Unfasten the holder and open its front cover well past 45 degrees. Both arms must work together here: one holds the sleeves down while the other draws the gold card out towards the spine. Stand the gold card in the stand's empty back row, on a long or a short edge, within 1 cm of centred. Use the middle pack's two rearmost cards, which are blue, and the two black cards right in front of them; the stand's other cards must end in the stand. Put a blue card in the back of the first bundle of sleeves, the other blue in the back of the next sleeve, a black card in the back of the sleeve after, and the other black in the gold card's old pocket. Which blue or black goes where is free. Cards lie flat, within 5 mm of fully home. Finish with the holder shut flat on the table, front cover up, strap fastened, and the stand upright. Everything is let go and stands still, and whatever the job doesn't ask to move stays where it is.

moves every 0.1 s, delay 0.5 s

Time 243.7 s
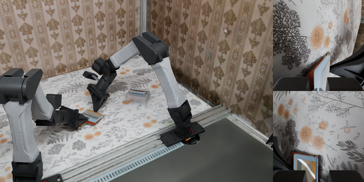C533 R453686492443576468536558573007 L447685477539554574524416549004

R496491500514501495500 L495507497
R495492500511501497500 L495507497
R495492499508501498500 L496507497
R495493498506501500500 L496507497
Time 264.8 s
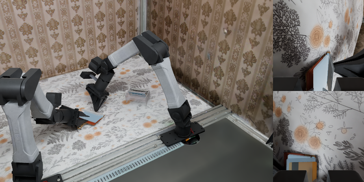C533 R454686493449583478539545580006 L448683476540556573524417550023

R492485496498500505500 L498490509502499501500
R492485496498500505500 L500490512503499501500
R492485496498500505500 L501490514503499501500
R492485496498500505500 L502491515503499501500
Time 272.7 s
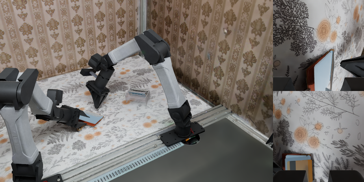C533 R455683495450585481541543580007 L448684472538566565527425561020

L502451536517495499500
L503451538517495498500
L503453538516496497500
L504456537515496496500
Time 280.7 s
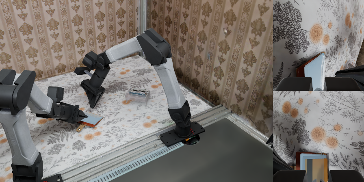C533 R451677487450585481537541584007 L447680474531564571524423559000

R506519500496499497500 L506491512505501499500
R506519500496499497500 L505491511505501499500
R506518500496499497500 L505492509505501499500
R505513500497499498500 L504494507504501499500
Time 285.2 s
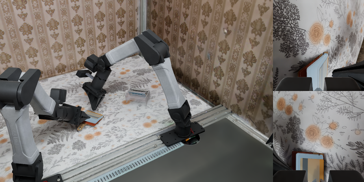C533 R452682489451584477536543583007 L449682476532562571524422557000

L500497508
L499498507
L499500506
L499501505
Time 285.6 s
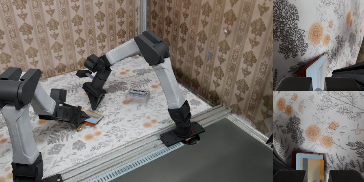C533 R452682489451584477536543583007 L449683477532562572524421557000

L499501504
L499500503
L498500503
L498499503
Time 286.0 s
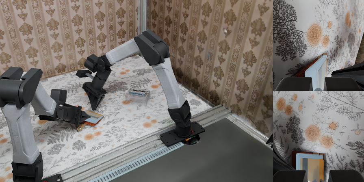C533 R452682489451584477536543583007 L449683478533561573524420556000

L499499503
L499499503
L499499502
L499499502
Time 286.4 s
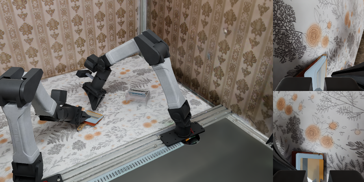C533 R452682489451584477536543583007 L449683478533560573524420555000

L500499502
L500499502
L499499502
L499499501
L500499501
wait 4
R501502501502500499500
R501504501503500499500
R501505502504500498500
R501505503505500498500
R499504503504500500500
R498505501
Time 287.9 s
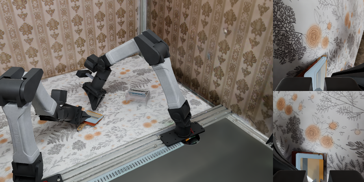C533 R452682489451584477536543583007 L449683479532560573524420555000

R498505500
R497504500
R497502500
R496501500
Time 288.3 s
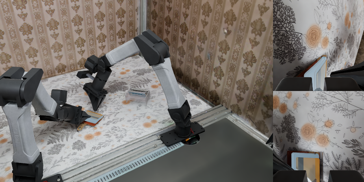C533 R454683490453586481538539584007 L449683479532560573524420555000

R496501500
R496501500
R496501500
R497501499
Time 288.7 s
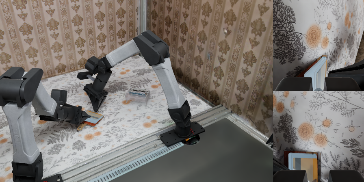C533 R454685490454587482538538584007 L449683479532560573524420555000

R498501499
hold
hold
hold
hold
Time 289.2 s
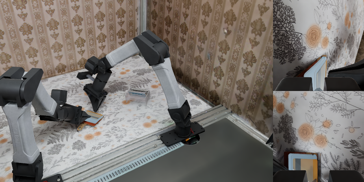C533 R454685490453586482538538584007 L449683479532560573524420555000

hold
R500501500
hold
R500502499
R500503498
R501504498
R502504498
R503504499
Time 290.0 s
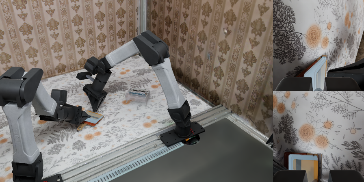C533 R453685490453586482537538585007 L449683479532560573524420555000

R503504499
R503505499
R504505499
R504505501
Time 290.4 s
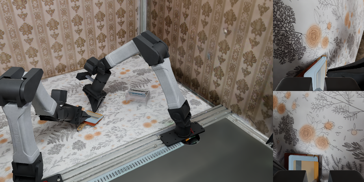C533 R453685490452586482537538585007 L449683479532560573524420555000

R505505502
R505505504
R506505506
R506505506
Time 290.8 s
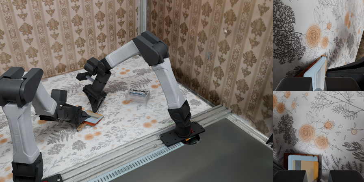C533 R453686490452586482537538585007 L449683479532560573524420555000

R506505508
R506505509
R507506511
R507506513
R508506514
R507505514
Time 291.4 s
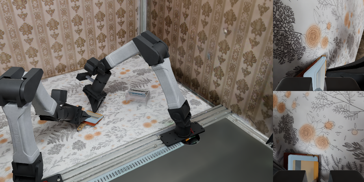C533 R453686490452586482536538586008 L449683479532560573524420555000

R507505513501502497500
R507505513501502497500
R506505513502502497500
R507505513502502497500
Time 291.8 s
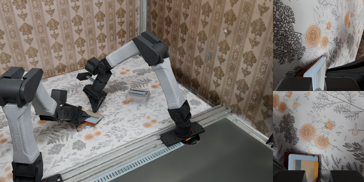C533 R453686490451585480534540585008 L449683479532560573524420555000

R507505513502503497500
R506505513502502497500
R505504511502502497500
R503503507502501498500
R503503506
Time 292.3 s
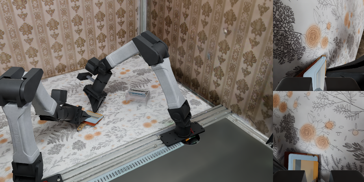C533 R453686490451585479534541585008 L449683479532560573524420555000

R503503506
R503503505
R503503505
R502503504
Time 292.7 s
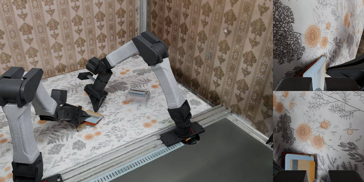C533 R454686492452585479535541584006 L449683479532560574524420555000

R502503504
R502503504
R502503503
R502502503
R502502503
R502502503
R502502503
R502502503
R502502503
R502502503
R502502503
R502499502
R502495502
R501492502
R500489500
R498485497 L499501499
R496482495 L499503499
R494480493498499504500 L499504499
R491477491497499506500 L499506498
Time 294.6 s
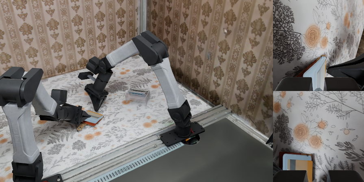C533 R455686494453586481536539585006 L449683479532560574523420555000

R489477489490499510500 L498507498
R489476488484499514500 L498509497
R488477487478499517500 L498509497
R485479480473498519500 L498508496
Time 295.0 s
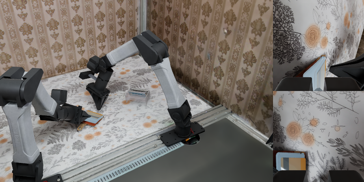C533 R457687496457589484539534585007 L449683479532560574523420555000

R483481474471497521500 L498507497
R482480473470496522500 L498508496
R483480472470496522500 L498508496
R485481471469496521500 L498508496
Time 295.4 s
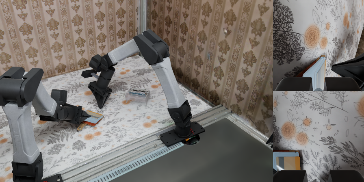C533 R459686499456588483542537583007 L449683479532559574523419554000

R486482470469496521500 L499508496
R487483470469496521500 L499508496
R487485469475495516500 L499507496
R489486469481495512500 L499507496
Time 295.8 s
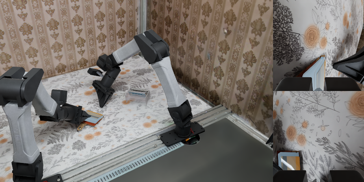C533 R459686501445578469539556573007 L449683479532559574523419554000

R490488470486495508500 L500507496
R490490470488495506500 L500506496
R491491471489496505500 L499506496
R491490472490496505500 L499506496
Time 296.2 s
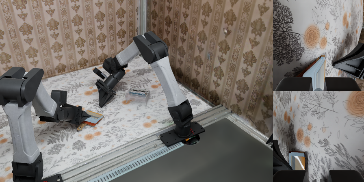C533 R459686501434561456531575558007 L449683479532558575523419553000

R492490472490495504500 L500506496
R493490472491495504500 L500506496
R493490473491495504500 L500506496
R493490473491495504500 L499505497
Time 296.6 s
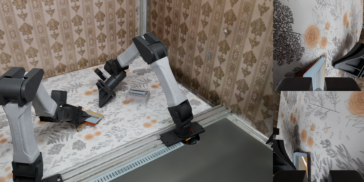C533 R458686500432555452527580554007 L449683479532558575523419553000

R493491475492495503500 L499505497
R495491481494497503500 L500505497
R496492488495498503500 L500505497
R498492493496499502500 L500505497
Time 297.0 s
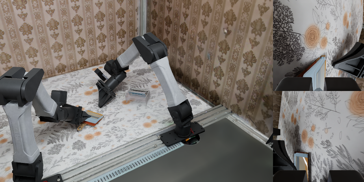C533 R457686500431554452526581553007 L449683479533558575523419553000

R497492497498499502500 L499504497
R498492498 L499504497
R498493499 L500504497
R498494500 L500503497
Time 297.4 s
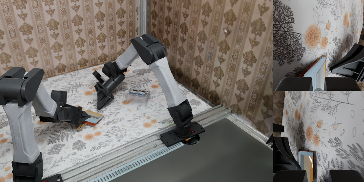C533 R456686495432552448524583550007 L449683479533558575523419553000

R498495501 L500503498
R498496502 L499502498
R498497503 L500502499
R498497503 L500502498
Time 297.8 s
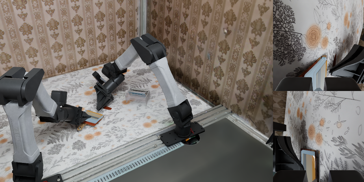C533 R456685493432549446523585548007 L449684479533558574523419554000

R498497503 L500502499
R498497503
R498497503
R498497503
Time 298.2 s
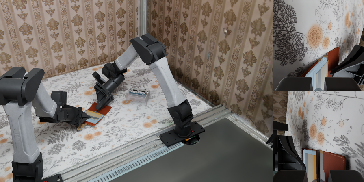C533 R456684492432548445523585547007 L449684479532559574523419554000

R498497503
R499497503
R499498502
R500499502
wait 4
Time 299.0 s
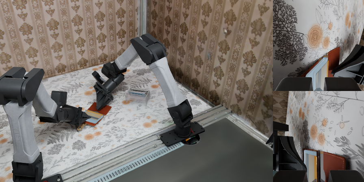C533 R456684493432548445522585547007 L449684479533559574523419554000

hold
R500497500505499497493 L499501499
R499495500510498494493 L499502498
R498494501515496492500 L499503497
R496491501519495492500 L499505496
R496491503521495492500 L499506496
R498492504521495491500 L499507495
R499495504521496489500 L498508494
R499497503522497488500 L498509494
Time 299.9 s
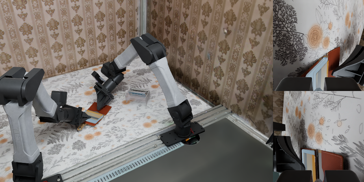C533 R457684493435554446527582550000 L449684479533559574523419554000

R499498503522498487500 L498510493
R500497502523498487500 L497511493
R500496504523499486500 L498511493
R500496504523500486500 L498510493
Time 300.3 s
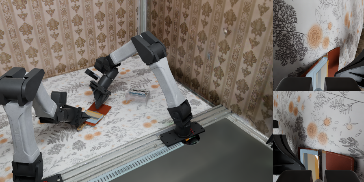C533 R455682492445569453532569565000 L449684479533558575523418553000

R499495505523500486500 L498510493
R500495505522500486500 L498510493497500501500
R500496505522501486500 L498510493497500501500
R500499505522501486500 L498510493497500501500
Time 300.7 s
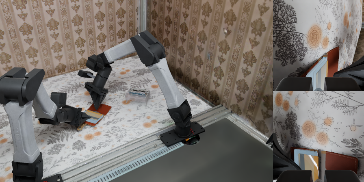C533 R455682491458584467536549579000 L449684479533557576523418552000

R501504504522501485500 L498509494497500501500
R501508503521501484500 L498510493497500501500
R502514503519502484500 L498509494497500501500
R503518503517503484500 L498510493497500501500
